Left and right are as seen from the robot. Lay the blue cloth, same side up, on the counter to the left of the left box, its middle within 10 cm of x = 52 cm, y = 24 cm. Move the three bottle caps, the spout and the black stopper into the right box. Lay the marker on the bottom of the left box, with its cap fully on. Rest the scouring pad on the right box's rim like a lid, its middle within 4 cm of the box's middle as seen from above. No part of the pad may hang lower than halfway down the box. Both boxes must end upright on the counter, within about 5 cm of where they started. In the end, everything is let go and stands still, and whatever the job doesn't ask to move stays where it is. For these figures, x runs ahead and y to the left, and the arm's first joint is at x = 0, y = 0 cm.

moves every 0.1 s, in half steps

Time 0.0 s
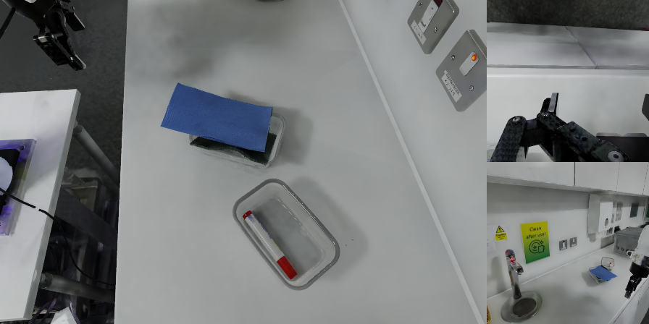C563 R422607362508599514478488597086e307512314

R507502496500512497469
R515504489497526494469
R529508479498550489472
R541512471497568481480
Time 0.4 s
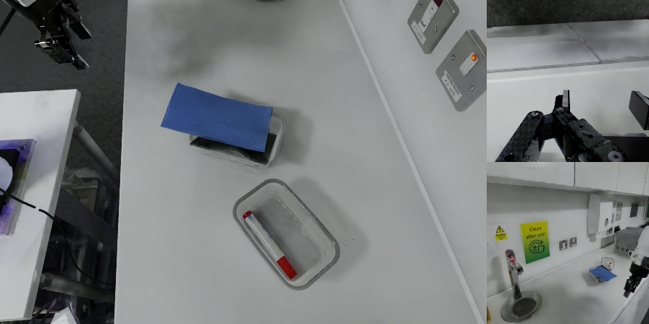C563 R424608360512598513492488599060e307512317

R549514464498580477490
R550514460501588475500
R550512457506590471500
R550510457509592468500
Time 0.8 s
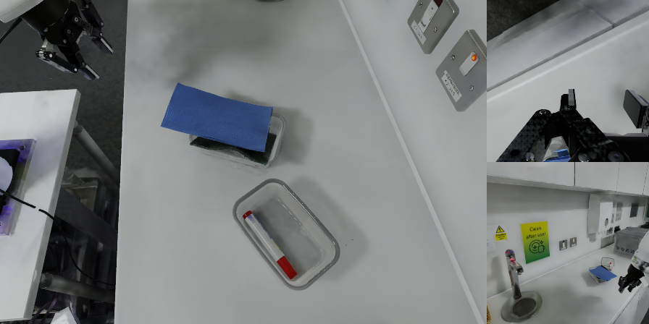C563 R432611356527596504534486593055e305513325

R549508456514590465500
R549508456516590464500
R549508453520588463500
R549506453523588460500
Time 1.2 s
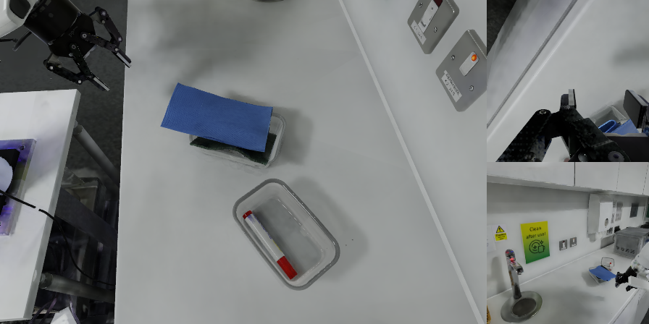C563 R440613350543590496568471568055e305515335

R549506453528586459500
R550508454529584458500
R550510454533580456500
R553512457538578455500
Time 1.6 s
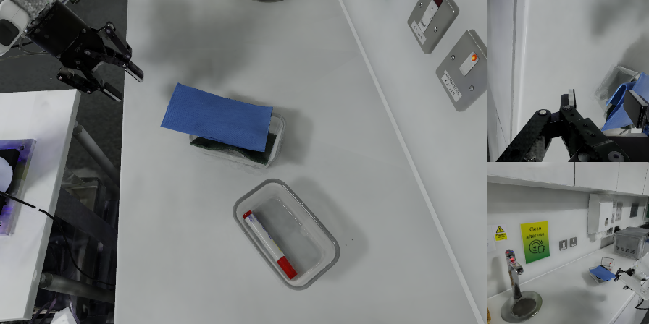C563 R448614344558580488580447529055e308516346

R552514459540572455500
R550516463542566457500
R541514471536552465500
R535512479531542472500
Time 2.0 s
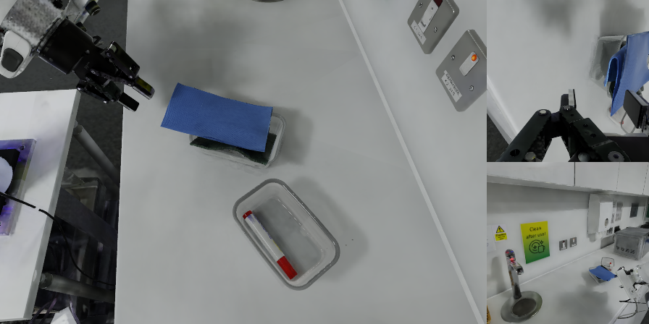C563 R454616338569570481570429494055e318516355

R523508490522526483500
R517502498515514489500
R514496506509506495500
R512494508506504495500
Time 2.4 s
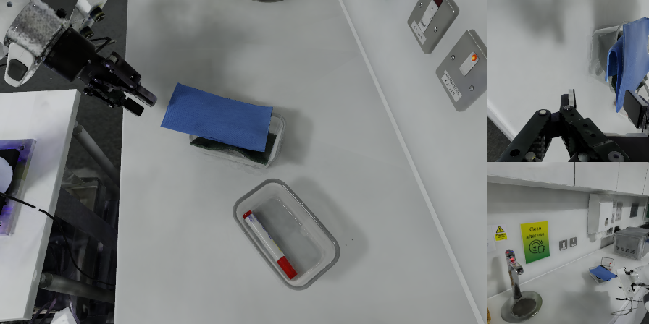C563 R455617337571568479566427484055e323515357

R512494508504502496500
R511494506
R510496505
R506498503
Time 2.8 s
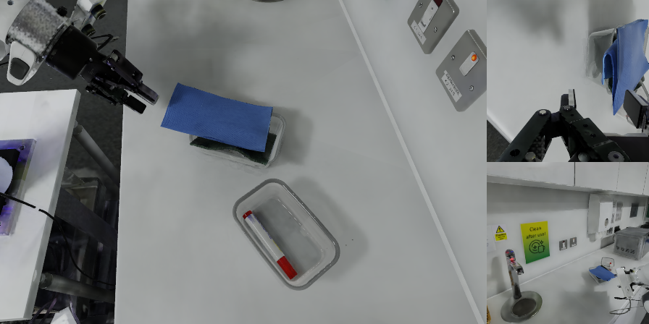C563 R456617337571567480565426482055e324515357

hold
hold
hold
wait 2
R522500494
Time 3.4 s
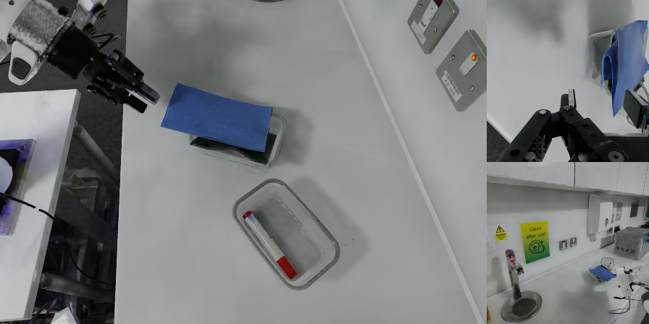C563 R457617338572567480564426482055e326514357

R543502488
R563504483
R573506482
R574506484
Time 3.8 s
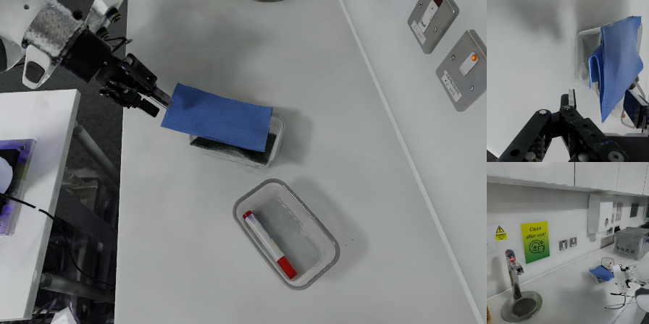C563 R463616335572566478563425481055e333514359

R571506487
R550500495500496503460
R530496503500496503460
R512490508499494501460
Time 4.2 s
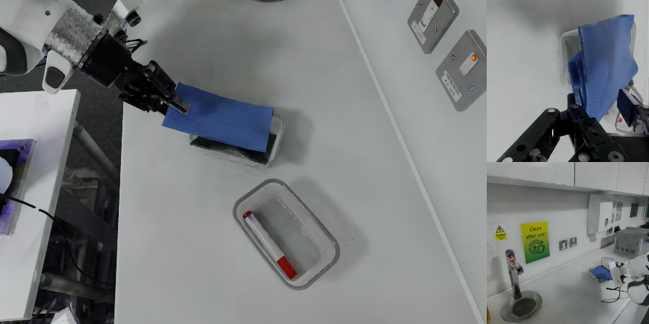C563 R472616333572566479563425480038e343512357

R502488509497494503460
R498486504497496503466
R497484503497496503475
R496484504496496504484
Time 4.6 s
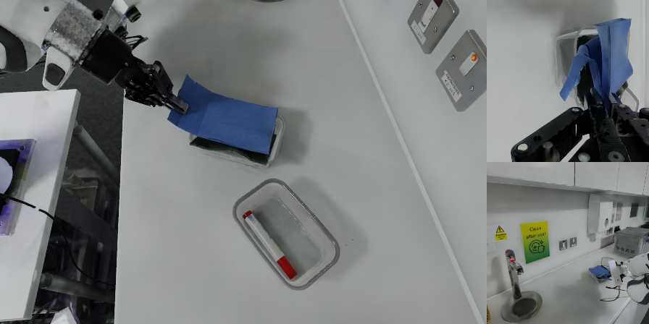C563 R472614333573566480562425480008e343511356

R494484503497496506492
R494482503497496506493
R493480501496498504493
R493484501494498505493
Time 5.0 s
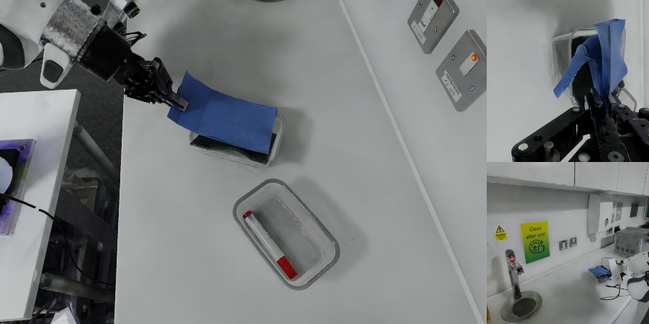C563 R473612333573566481563425480007e341511355

R493490501494498505493
R493492501494498505493
R492492500496498504493
R492494500496498504493
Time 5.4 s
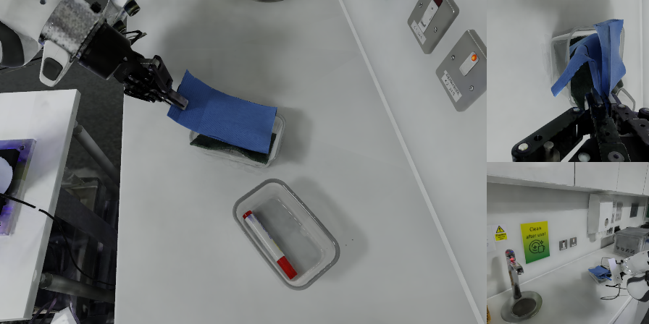C563 R473611334572566480563425480006e340511356

R492494500496498504493
R492496500
R494496500
R496498498
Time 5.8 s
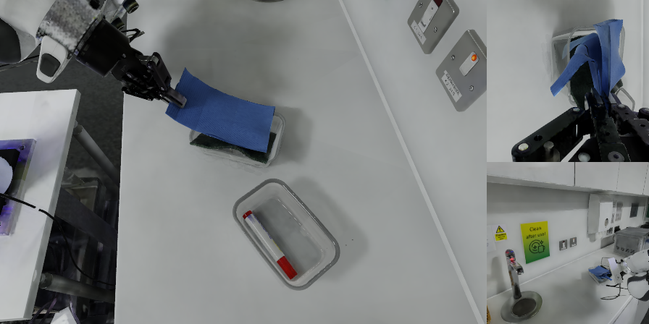C563 R472611334572567480564426482006e338512356

R497502497
R497504497
R497506497
R497506497
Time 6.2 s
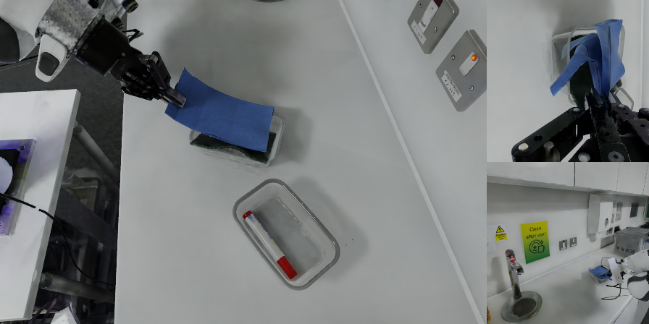C563 R472610334572567480565426483006e337512357

R499504499
hold
hold
hold
R506474497
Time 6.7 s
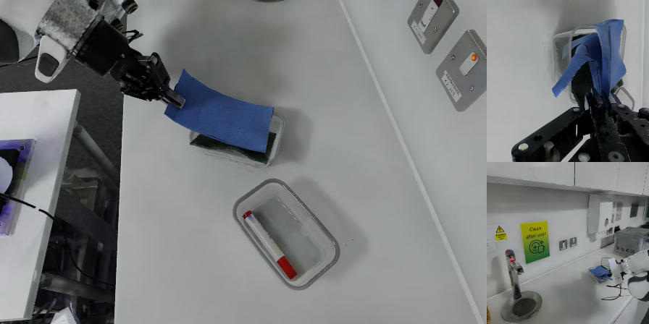C563 R471611333571567480565426483006e336512357

R510448496
R517408498
R524376503
R528354510
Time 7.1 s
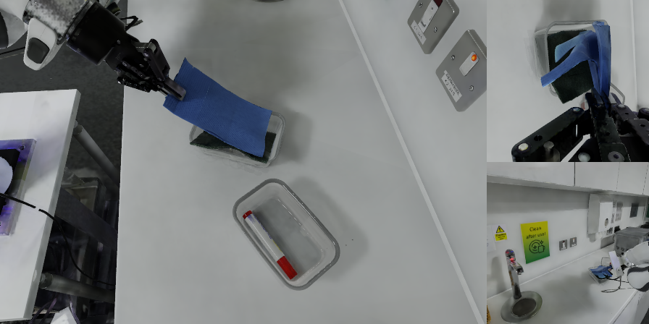C563 R474600332571567480564426480006e330513357

R525346515
R516366550497494500493
R507390582496492501493
R496432617496490501493
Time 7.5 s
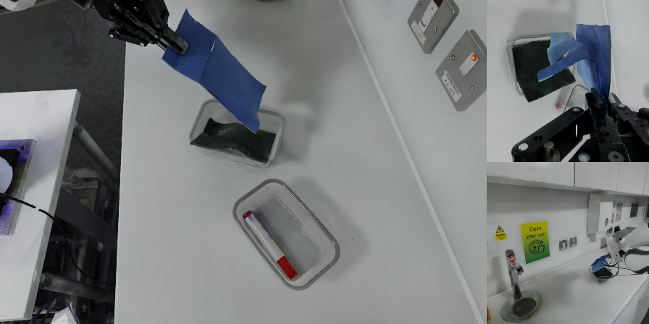C563 R477581338572567481564425482006e320518361

R488464635499492501493
R483488645499492501493
R483500648499494501493
R484506646499494501493
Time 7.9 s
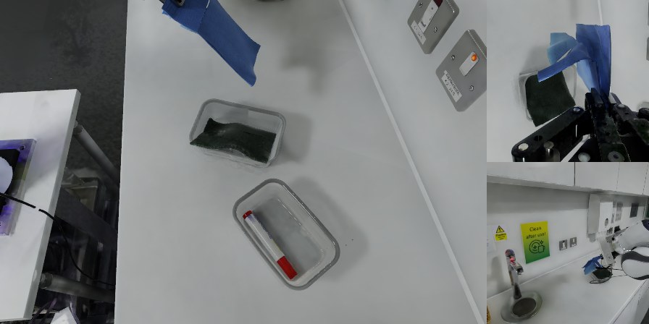C563 R474578359573567484565425485006e314524365

R484510646499494501493
R486536618
R487560590
R488586552
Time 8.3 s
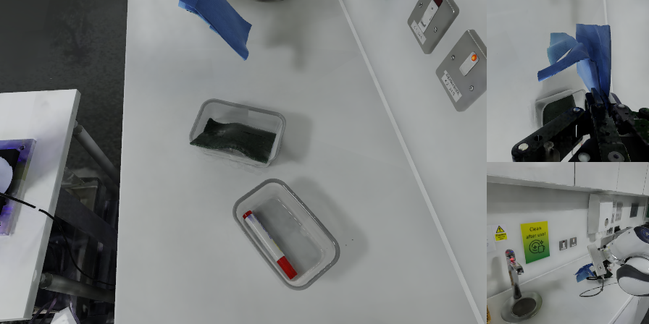C563 R471584377573567485566426488006e311528369

R490598525
R485596511500500494493
R476594506502500490493
R461586511502500487493
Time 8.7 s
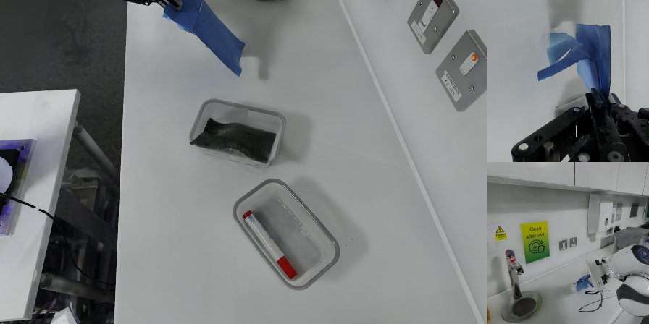C563 R467598379573567484566426488006e311531372

R451580515502500487493
R444572516501500486493
R440568514499498484493
R441564513498498483493
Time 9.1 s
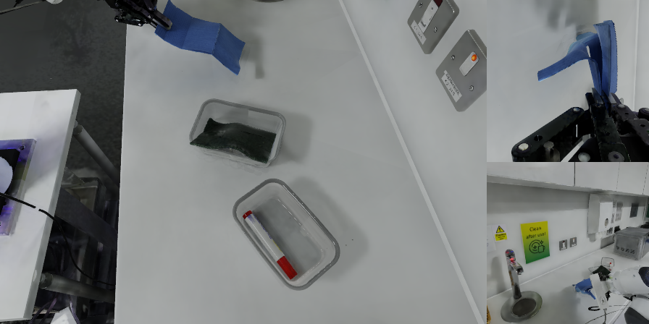C563 R459611381575564485563423489006e307535373

R444560510498500483493
R450556513498500483493
R456554520500500482493
R471546534500500482493
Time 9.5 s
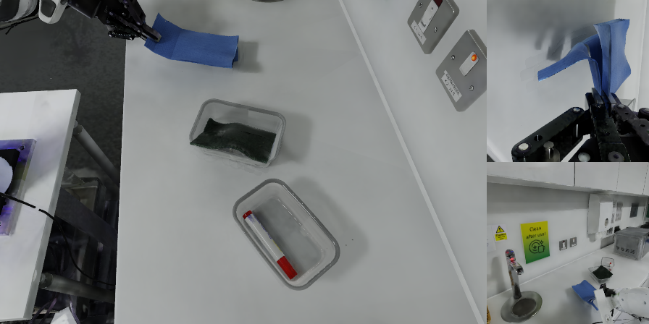C563 R451621384579560484559420490006e300542375

R484544542499500484493
R495536548498500486493
R502536552499500487493e474596534
R509524543499502490493e484578530
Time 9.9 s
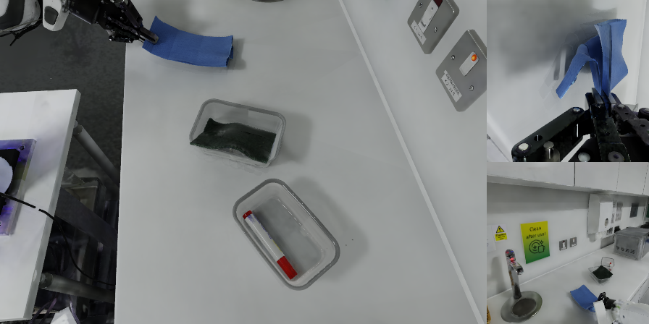C563 R449626390582555484554417491006e296551377

R513516529499502493493
R513510518500502494523
R511508512501502499523
R508510512503502500522
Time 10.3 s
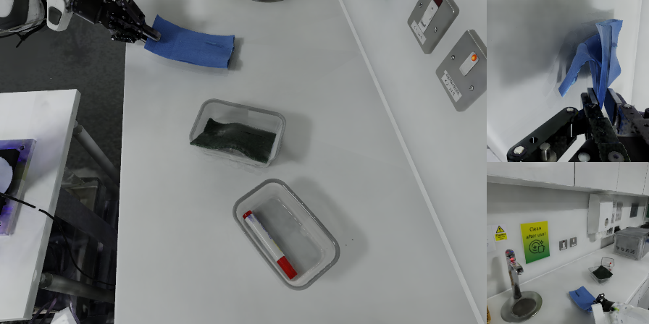C563 R450626391583553483552415491020e295556379

R506512513503502500514
R504510513503500500505
R502508509
R501502504
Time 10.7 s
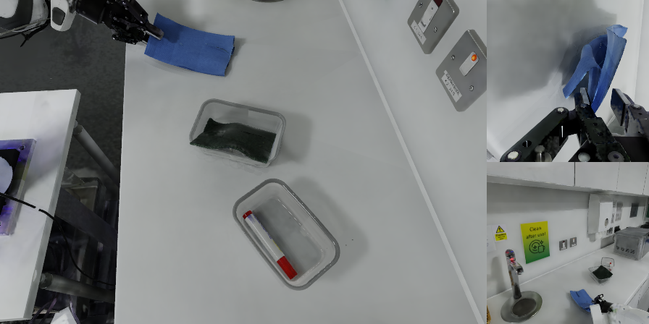C563 R450628393583553484552415489029e296557380

hold
hold
hold
hold
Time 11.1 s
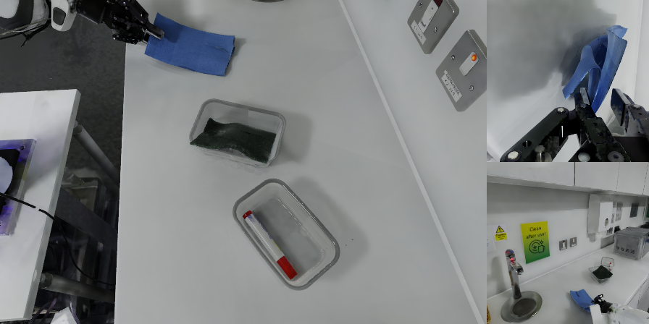C563 R450628393583553484552415490029e295558380

hold
hold
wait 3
R476490503
R453482508
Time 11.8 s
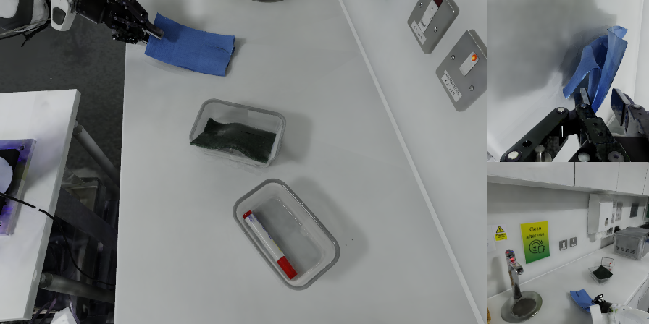C563 R450628393583553484552415490029e294558379

R433458512498496504500
R423434510497492506500
R444390494494474517500
R470360476489458526500
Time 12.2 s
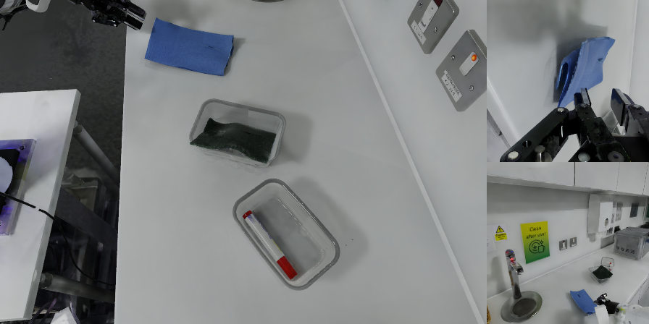C563 R442614397583554490554416496029e286553368

R517388420490446536500
R549448375489440548500
R574514344492434551500
R588558334493430549500e772246273
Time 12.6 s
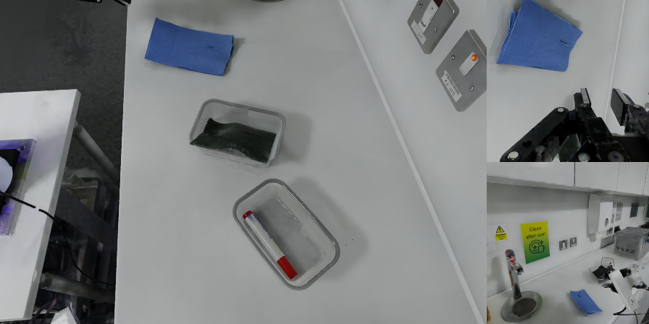C563 R448593382577564507562423515029e295527348

R593578338495422542500e774306249
R600580331497416535500e750368249
R610574314497408527500e723416263
R624566291498400521500e704448294
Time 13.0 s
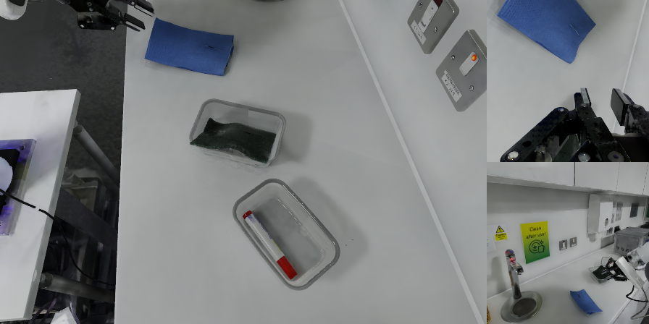C563 R455595369566571522566430527029e314509327

R636564269502394514500e700466324
R646564247507388510500e709478367
R651562229513384502500e729484417
R654556215517382492500e768492484
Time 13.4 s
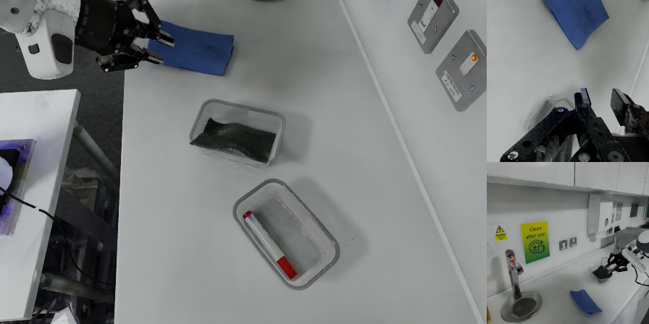C563 R466598350549575544560434546029e331505310

R650554213521388484500e809510558
R636540242517404477500e796518588
R633532250516414470500e835556626
R611532297508430474500e807568619
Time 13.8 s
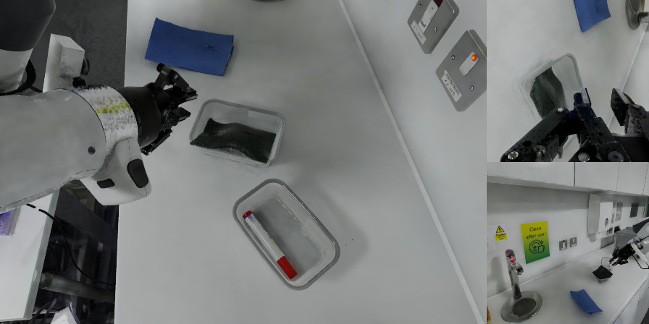C563 R478599323534562570537422551029e355505312

R604560355500442476500e793594612
R595592414494450484500e766616591
R570626479486464499500
R546644518485476511500
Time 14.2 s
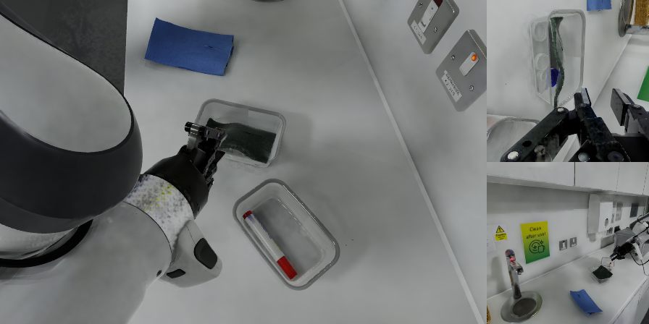C563 R491603310528556578513417554029e384514322

R520612522489486515500
R504570510494492514500
R495536494497496511500
R489522488498500510500
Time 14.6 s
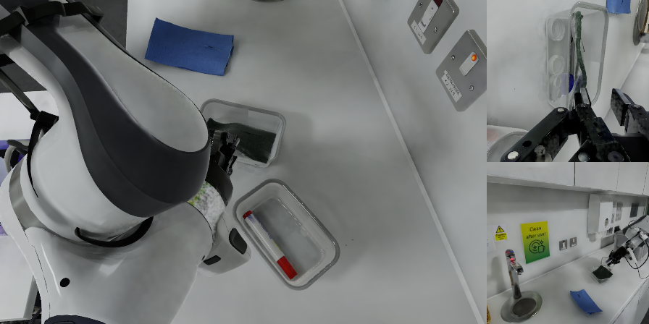C563 R494612314523558578512419557029e393520326

R486520488498500510500
R485524489497500511500
R485524492497500511500
R487522495497500511500
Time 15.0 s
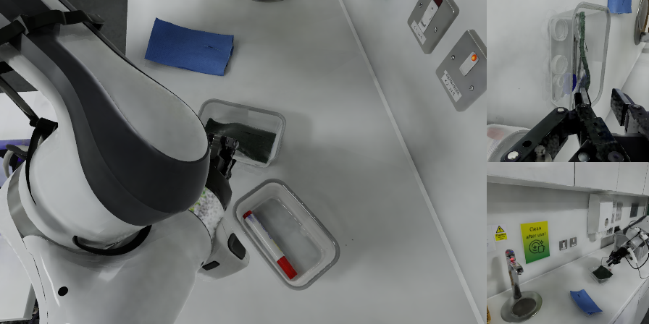C563 R494613312523559578513419557029e394520325

R490516498497500508500
R493508498
hold
hold
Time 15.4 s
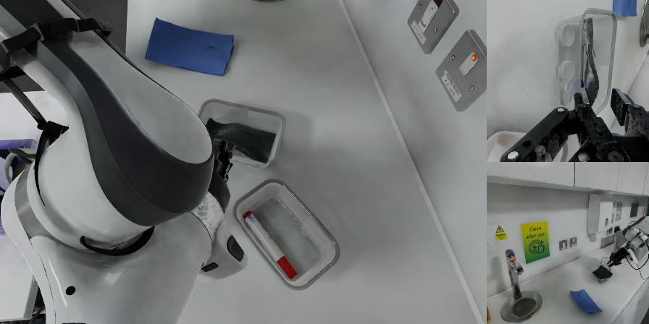C563 R493615312521560577516420558029e394521326

R501496501
R501496501
R501496501
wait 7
R502504517
R507510531
